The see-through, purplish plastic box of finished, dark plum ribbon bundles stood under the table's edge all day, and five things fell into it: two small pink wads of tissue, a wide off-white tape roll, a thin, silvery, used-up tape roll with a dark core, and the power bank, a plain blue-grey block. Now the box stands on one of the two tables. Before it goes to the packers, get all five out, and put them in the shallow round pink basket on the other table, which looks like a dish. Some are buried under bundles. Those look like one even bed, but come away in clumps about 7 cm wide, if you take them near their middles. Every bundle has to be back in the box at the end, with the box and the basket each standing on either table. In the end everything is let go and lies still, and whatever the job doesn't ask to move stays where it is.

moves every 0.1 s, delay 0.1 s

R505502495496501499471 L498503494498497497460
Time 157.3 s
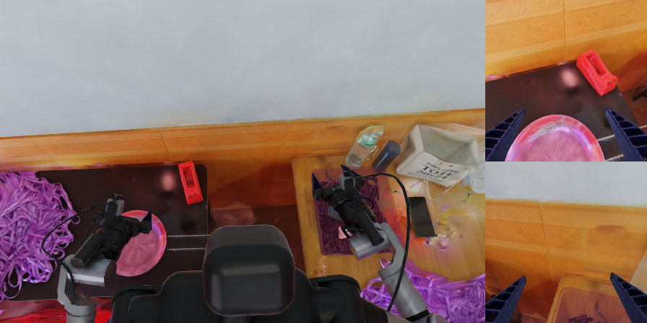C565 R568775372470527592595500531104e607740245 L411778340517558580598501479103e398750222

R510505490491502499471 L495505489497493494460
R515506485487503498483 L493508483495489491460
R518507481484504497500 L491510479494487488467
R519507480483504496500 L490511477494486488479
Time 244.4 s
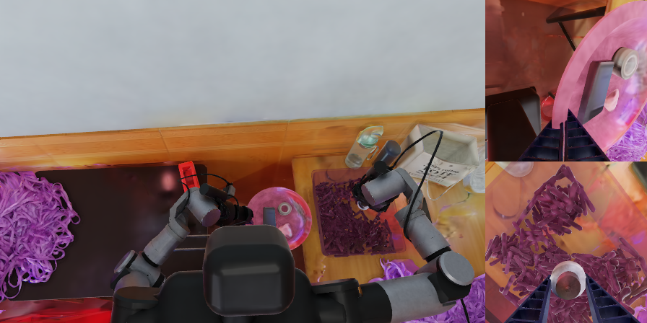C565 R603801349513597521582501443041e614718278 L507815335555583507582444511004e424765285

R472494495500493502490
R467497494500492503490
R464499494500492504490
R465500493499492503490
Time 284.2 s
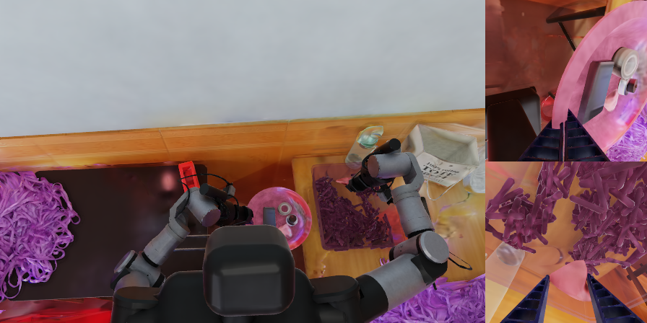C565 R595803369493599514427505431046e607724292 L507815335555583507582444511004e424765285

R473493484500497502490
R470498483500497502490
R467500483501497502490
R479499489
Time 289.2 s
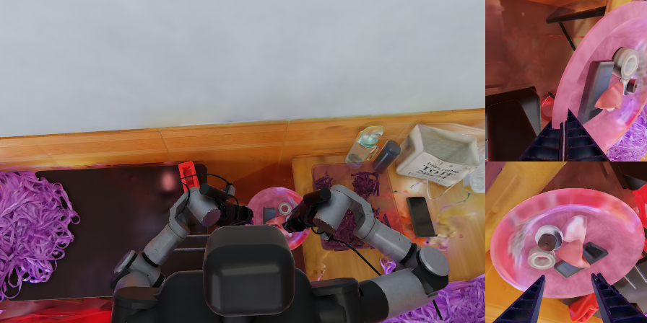C565 R537797335475596512440494420057e609730282 L506814335555583508582444512004e423765285

R527484503 L478499493500494500497
R527488503 L475497493500492500497
R529490502 L467497492500489500497
R532490503 L463498490500488500497
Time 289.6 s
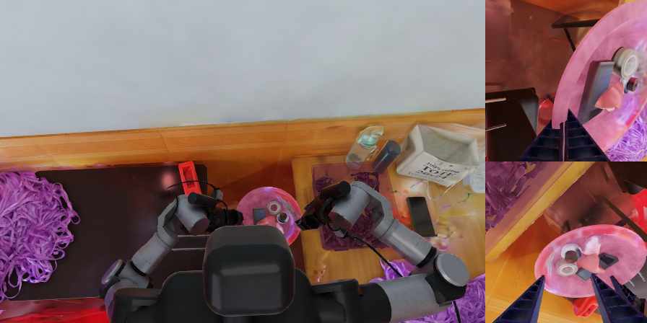C565 R548791335475596512440495420057e614721277 L496814332554583514580444521004e415765278

R521494502 L478498494501493500497
R508498501e501500495 L478497494501493500497
Re499505498 L471496493500490500497
L462498491500488500497
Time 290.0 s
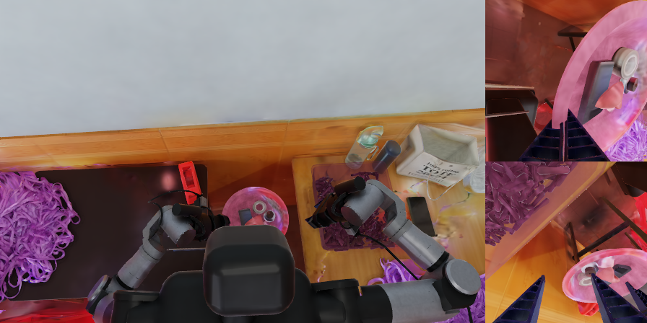C565 R554789336475596512440495420057e616716274 L485813329552583521577444531004e407765268

L478497494501493500497
L477498494500492500497
L471497492500490500497
L462498490500488501497
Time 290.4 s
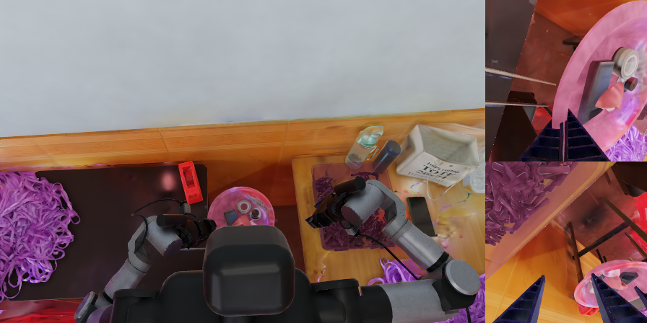C565 R554789336475596512440495420057e616717274 L474812326549583528572444541004e402763257

L477497494500493500497e495495475
L477498494500493500497e496495475
L471497492501490499497
L463498490500488500497
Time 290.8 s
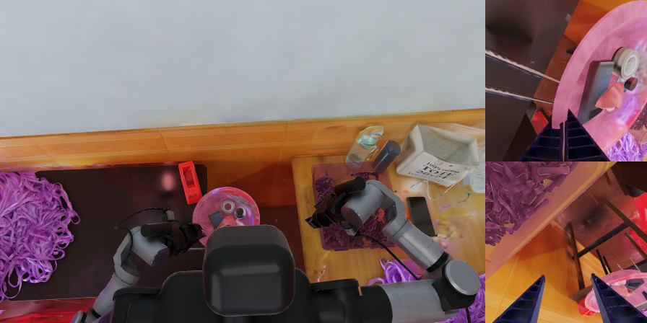C565 R554789336475596512440495420057e616717274 L463811323545583534566444550004e398760246

L476498494500492500497
L477498494500492501497
L471497492500490500497
L463497490500488500497
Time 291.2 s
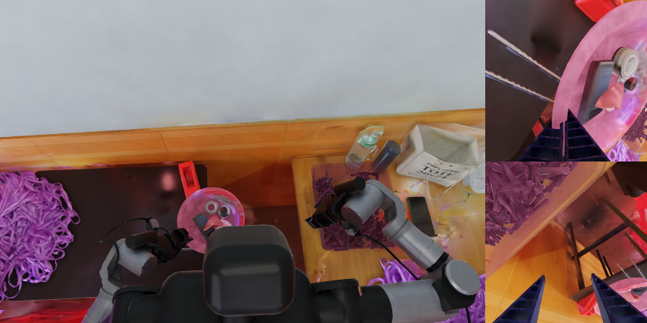C565 R554789336475596512440495420057e616717274 L451811320540583540558444559004e396755235

L475498494500493501497
L476498494500493501497
L471497492500490500497
L462498490500488501497
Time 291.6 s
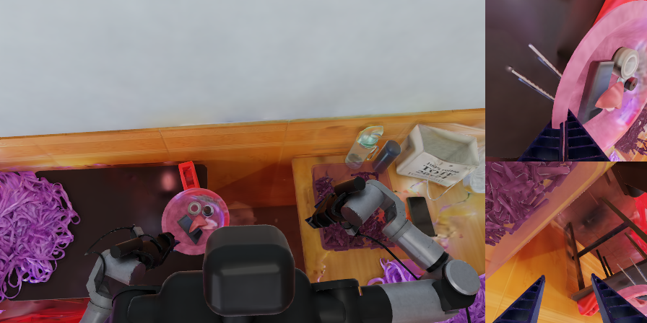C565 R554789336475596512440495420057e616717274 L440810317534583544550444566004e395750225

L476498493500493500497
L476498494500493500497
L469498492500490500497e508490480
L461499490500488501497e510489477
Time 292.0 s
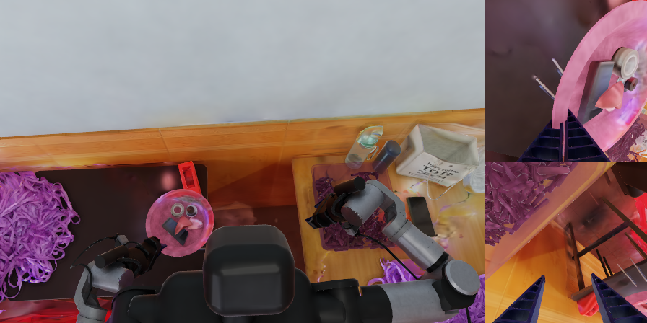C565 R554789336475596512440495420057e616717274 L429808314529583548542444572004e396744217

L475499493500492501497
L475500493500492501497
L470499492500490500497
L461500490500488501497
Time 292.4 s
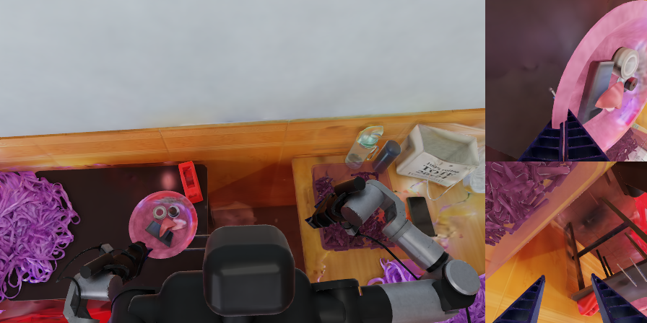C565 R554789336475596512440495420057e616717274 L418808311522583552532444576004e399741211

L476500494500492501497
L478508493499494500497
L473514492500493500497
L471514492499492501497
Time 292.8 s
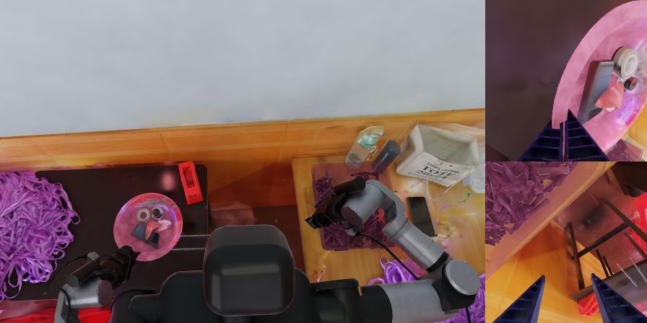C565 R554789336475596512440495420057e616717274 L407809308516583554523444579004e401739207

L480519494499495500497
L485523496
L489520496500498500497
L492517498
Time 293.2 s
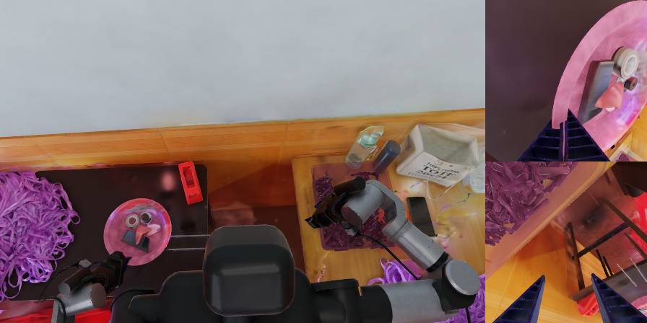C565 R554789336475596512440495420057e616717274 L399817305512583554519444581004e402739207

L494516499
L495515498
L496512499
L497510500
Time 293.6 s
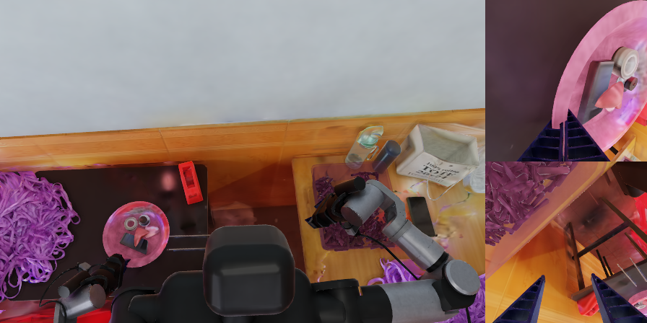C565 R554789336475596512440495420057e616717274 L397823305511583555519444581004e403741208

L498508500
L498507500
L498506499
L498505500
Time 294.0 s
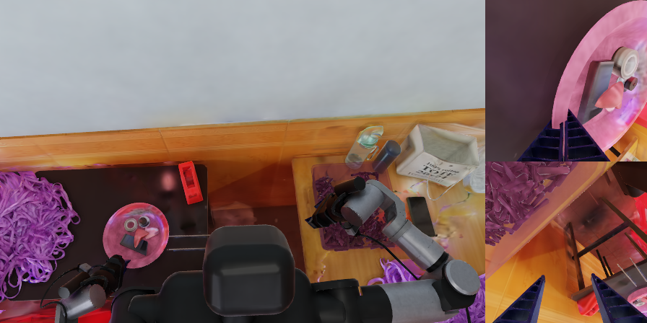C565 R554789336475596512440495420057e616717274 L396826304511583555518444581004e403743209

L499505500
L499505500
L499504500
L499502500500500499531
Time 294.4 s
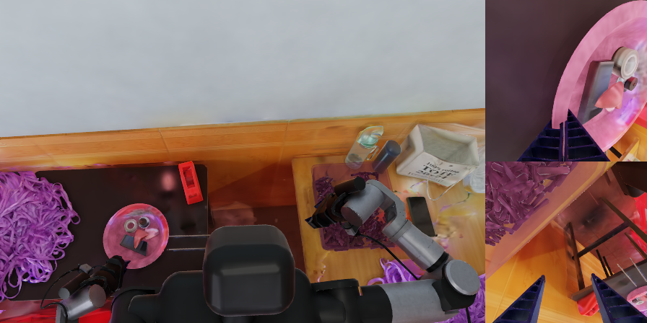C565 R554789336475596512440495420057e616717274 L395828304511583555518444581004e403743209

L500501500500500500531
L499502498499500500523
L500501498499500500505
L499501498
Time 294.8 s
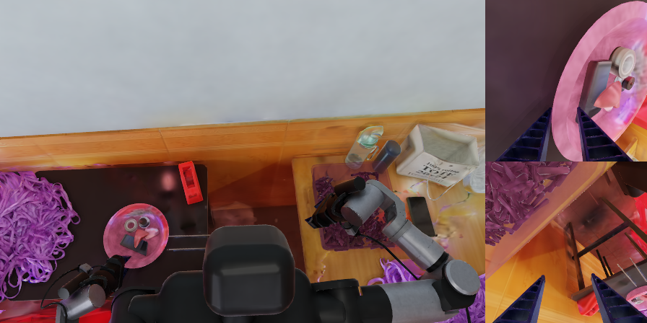C565 R554789336475596512440495420057e616717274 L395828305512583555518444581033e403743209

L499501498
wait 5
L499494496
L498487491
L497478488
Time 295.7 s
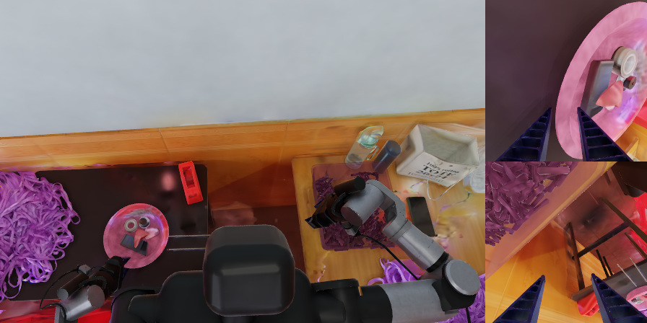C565 R554789336475596512440495420057e616717274 L395827303512583554518444581033e403742208

L496472485
L496466487
L497462489
L499459493
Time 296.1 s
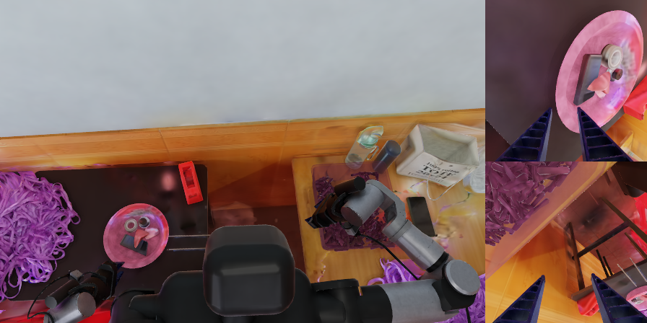C565 R554789336475596512440495420057e616717274 L393815298512583554517444581033e403733202

L499457495
L499456496
L499457496
L499475498
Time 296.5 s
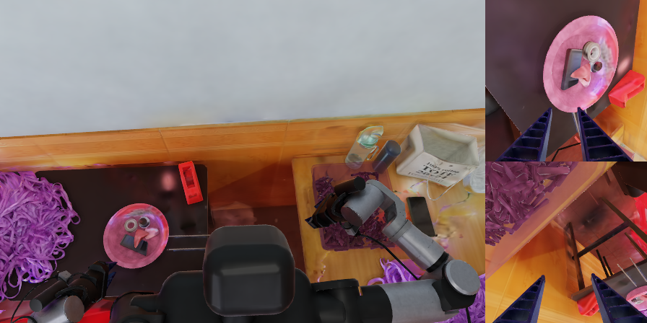C565 R554789336475596512440495420057e616717274 L393798295512583554517444581033e403723198

L499492500
hold
hold
hold
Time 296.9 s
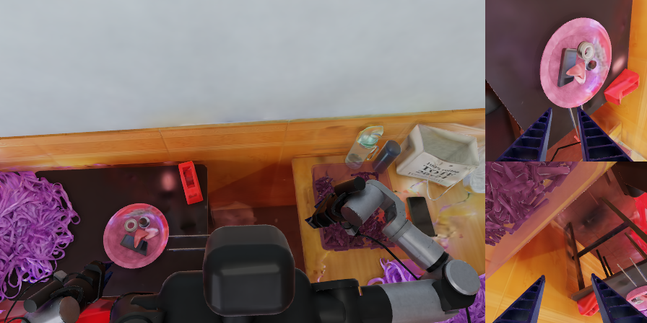C565 R554789336475596512440495420057e616717274 L393794295512583554518444581033e403720197

hold
hold
hold
hold
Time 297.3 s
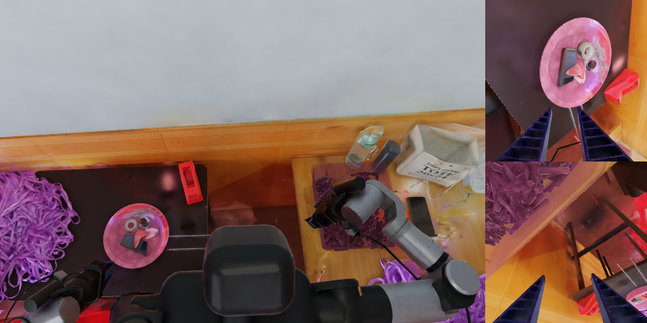C565 R554789336475596512440495420057e616717274 L393794295512583554518444581033e403720197

hold
hold
hold
hold
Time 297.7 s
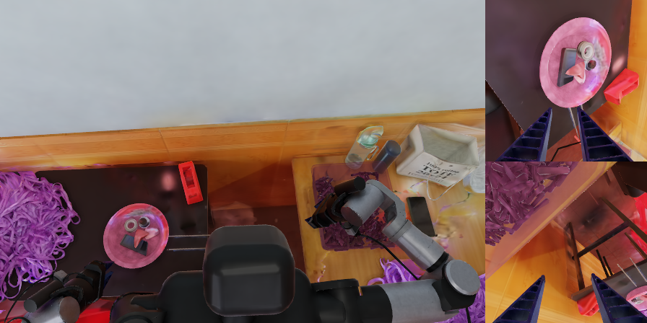C565 R554789336475596512440495420057e616717274 L393794295512583554518444581033e403720197

hold
hold
hold
hold
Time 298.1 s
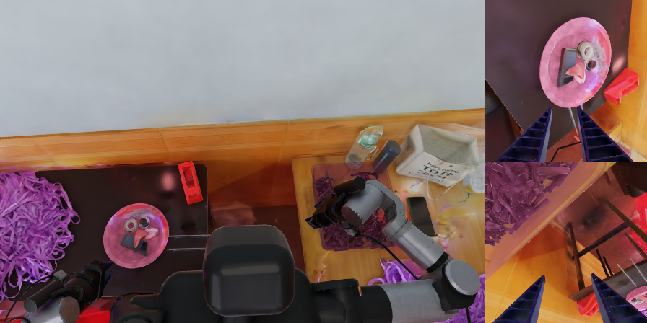C565 R554789336475596512440495420057e616717274 L393794295512583554518444581033e403720197

done
